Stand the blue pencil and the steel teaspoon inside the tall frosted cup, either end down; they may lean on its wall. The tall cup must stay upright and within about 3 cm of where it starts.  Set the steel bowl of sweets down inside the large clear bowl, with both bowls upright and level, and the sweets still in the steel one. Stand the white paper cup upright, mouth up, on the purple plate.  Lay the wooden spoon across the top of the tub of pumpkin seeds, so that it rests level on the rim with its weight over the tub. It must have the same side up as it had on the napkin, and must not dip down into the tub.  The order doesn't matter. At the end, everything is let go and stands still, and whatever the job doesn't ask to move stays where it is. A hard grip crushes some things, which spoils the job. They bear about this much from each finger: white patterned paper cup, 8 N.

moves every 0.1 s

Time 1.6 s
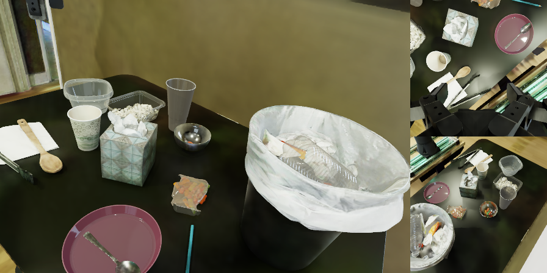C533 R439529363501600502516502401085

R502508498501501496460
R504517495501502491460
R510535490502507484460
R515551486502511477490
R524567484501520475460
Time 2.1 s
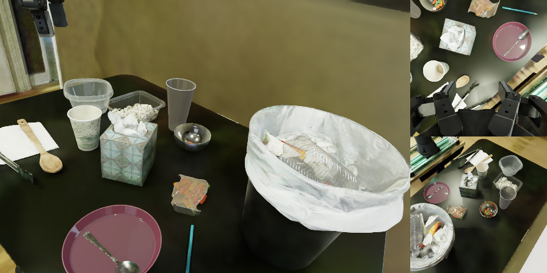C533 R441535362513599503511502401055

R530579482499527474469
R536586481498535476484
R539590481497540479486
R539593478496541480490
R537595475494540481500
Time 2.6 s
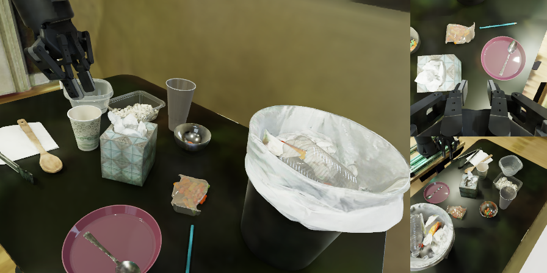C533 R452557357535594494481500402031

R532595469493536481500
R527595464491532481500
R519594457490525480500
R513592452488519480500
R506584450488512481500
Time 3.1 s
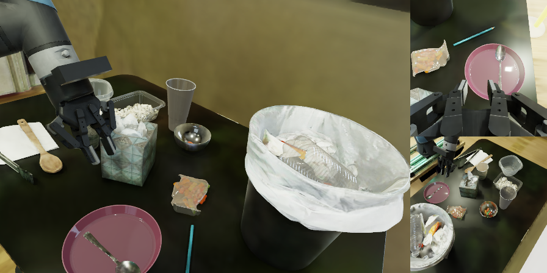C533 R463589346549582470448500415031

R500577449488508482500
R497561456490504486500
R495548462491502489500
R495532473494501493500
R495520482496501496500
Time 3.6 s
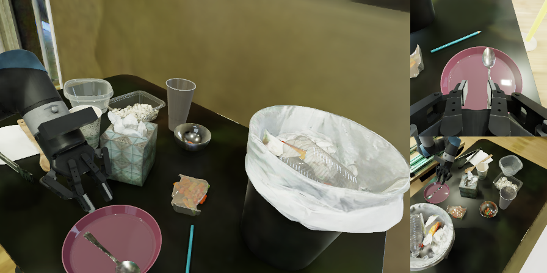C533 R463606335558571461444501417031

R496511489498501498500
R497506494
R497503496
R498502497
R498501497
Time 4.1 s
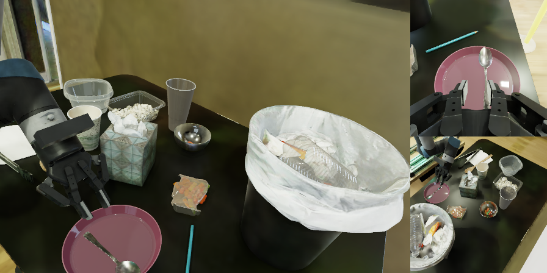C533 R462608333559570459443500418031

R499500498
hold
hold
hold
hold
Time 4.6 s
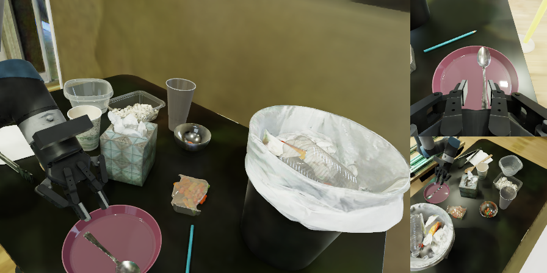C533 R462609333559570459443500418031

hold
R498508499
R497516498
R494529495
R492539492500501500500
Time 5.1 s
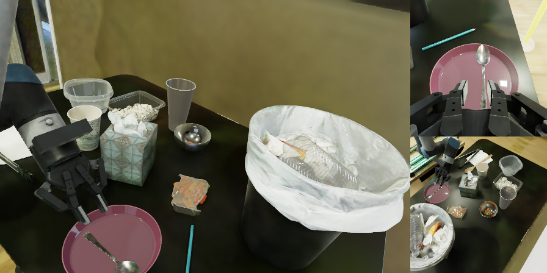C533 R461612332559570459443500418031

R492540492
R493537493
R495530495
R497524497
R498516499
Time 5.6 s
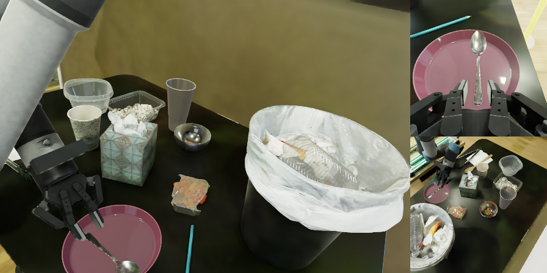C533 R460621330558570458442500418031

R499510500
R500506500
R500504500
R500503500
R500502500
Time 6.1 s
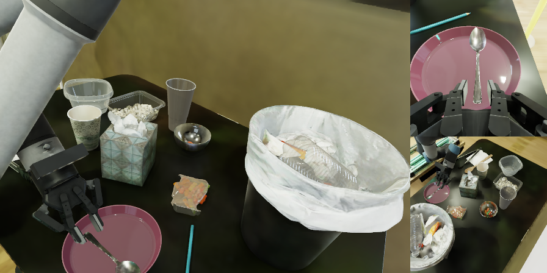C533 R459623330558570458442500418031

R500502500500500500469
R500501500500500500469
R500501500500500500469
hold
R500500500500500500477
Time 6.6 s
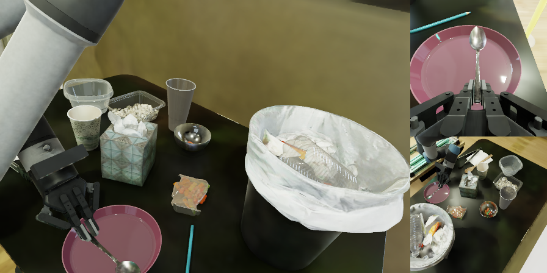C533 R459624330559570458442500418009

R500500500500500500491
R500500500500500500491
R500500500500500500491
R502491503
R504482505
R508464513501501501491
R510448520502501503491
R512437531505502507491
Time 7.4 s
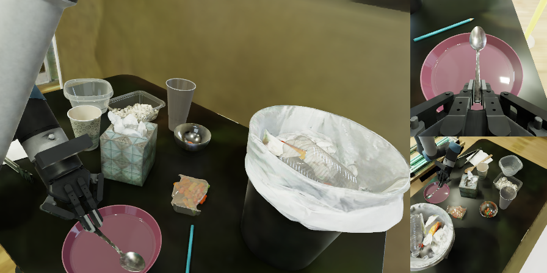C533 R462617333557571459442500419009

R509445528505502507491
R509439537508503510491
R509434545510504513491
R511427554512505515491
R512421561514506518491
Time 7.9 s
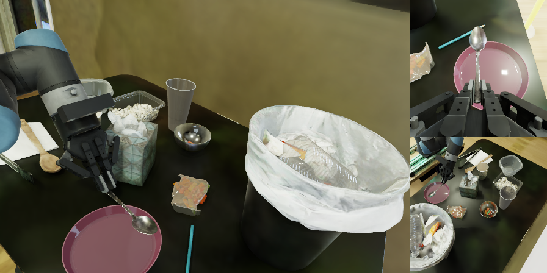C533 R466599344548580463439500421009

R513417567516507519491
R513417572518508521491
R514418576519508522491
R514422580520508522491
R515427583521508523495
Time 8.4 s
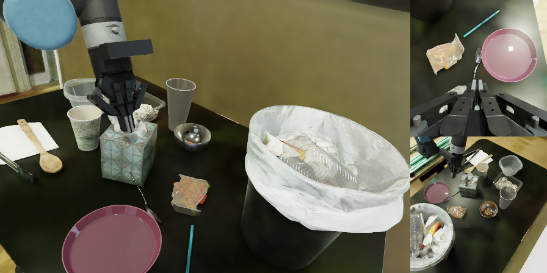C533 R470579364529592474433500425001

R517433586522508523500
R518437589523508523500
R500500500500500500500
R500500500500500500499
R496510484496499496499
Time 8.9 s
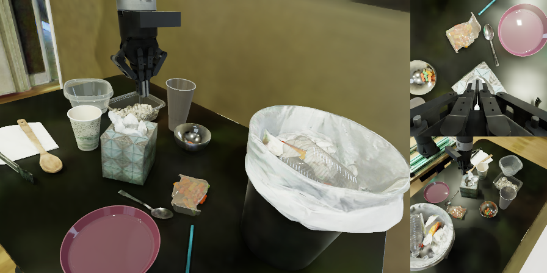C533 R474566381512599488430500429001

R497505489497499497499
R498501496
R498500498
hold
hold
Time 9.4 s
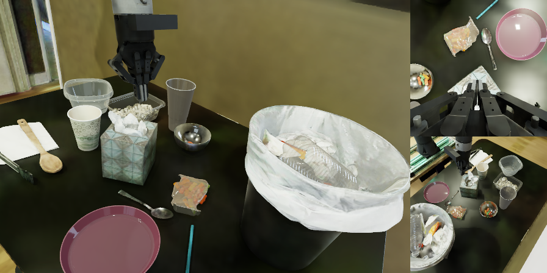C533 R474567379514598486430500429001

hold
hold
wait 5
R503505492501500501523
R506509484501500501523
R513520470503498504523
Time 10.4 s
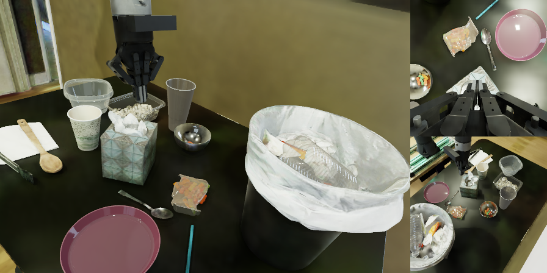C533 R474567378514598486430500428001

R520530458506496506523
R527546450509491511515
R532559446512487514500
R524574452511484513500
R515586459509482511500
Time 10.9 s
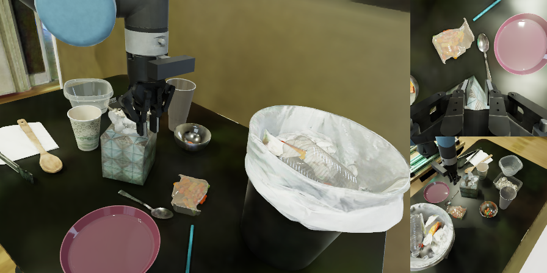C533 R481582364504600496438499422024

R504589469506483507500
R495588477504484505500
R492574484502487503500
R491561488501490502500
R493541492501493501500
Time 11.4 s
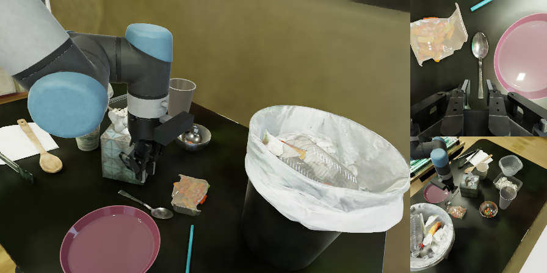C533 R481605357500600500451500413024

R495526495500496501500
R497515497
R499508498
R499505499
R500503499
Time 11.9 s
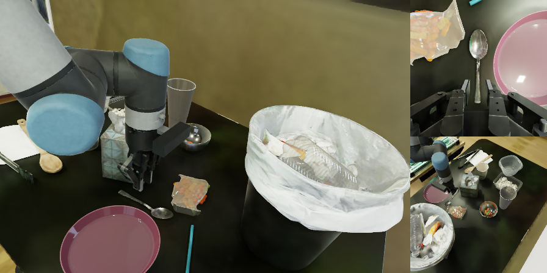C533 R480610357499600500454500411024

R500502499
hold
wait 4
R500508500
R501516500
R501528500
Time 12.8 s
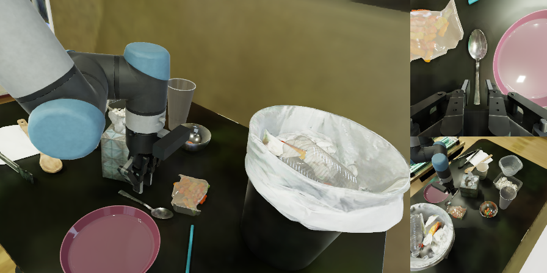C533 R480612356499600500453499412024

R501538500
R500538500
R499535500
R499528499
R499522499
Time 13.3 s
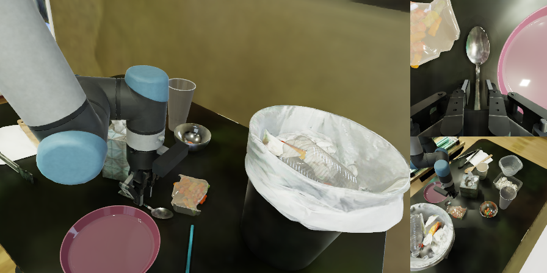C533 R480622356499600500453499412024

R499515499
R499509500
R499505500
R499503500
hold
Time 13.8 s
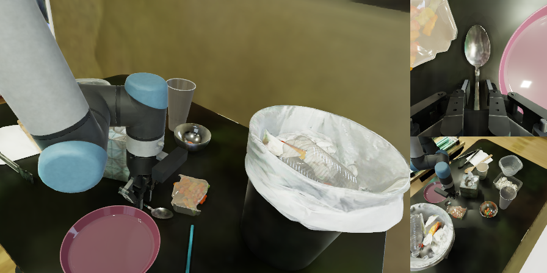C533 R480625356499600500453499412024

hold
R500501500500500499476
R500500500500500499476
R500500500500500499476
hold
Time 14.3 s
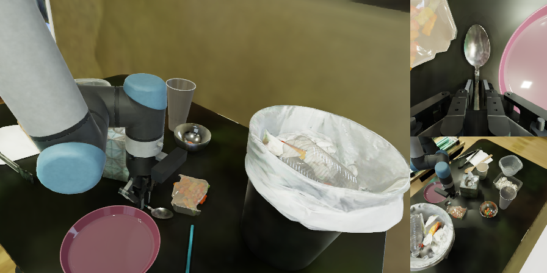C533 R480625356500600500453500412011

R500500500500500500484
R500500500500500500495
R500500501500500500494
R500500501500500500494
R500491501
R500482500
R499469497500501500494
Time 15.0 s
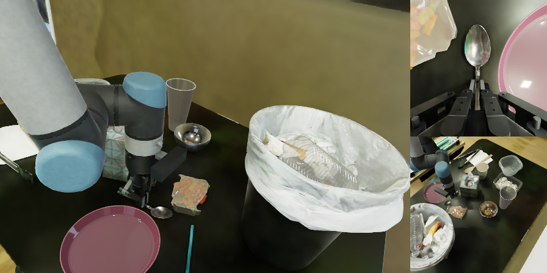C533 R480624356500600500453500412006

R499458493500502500494
R494461477500507500494
R490468462500512500494
R484478443500518500494
R479487428500523500494
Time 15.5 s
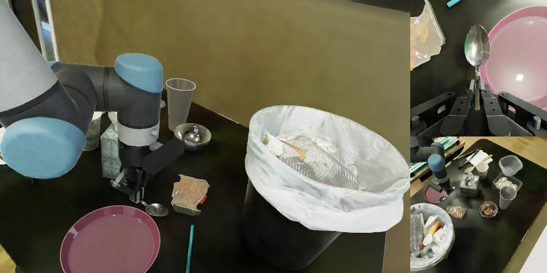C533 R478614348499600500446499416006

R479494425500523500494
R479499427500523500494
R484512444500518499494
R488523459500513499494
R493528475500508499494
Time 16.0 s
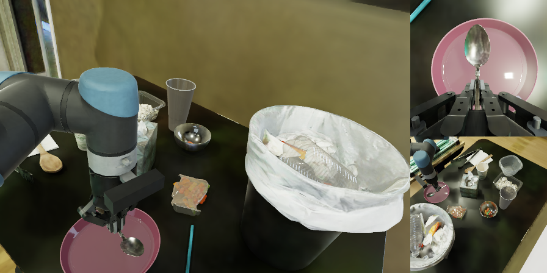C533 R472616329499600500430499429006

R496530486500504500494
R498526492
R499522496
R500515498
R500509498
